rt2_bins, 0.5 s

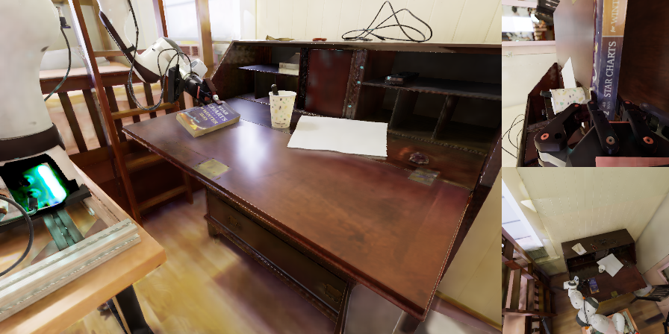R 544 46 48, -2 -92 -39, 4 39 -92, 30. Camera -34 -640 281, 65 59 -48, 67 -74 -1

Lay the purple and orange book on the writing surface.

0 128 128 128 128 128 128 255
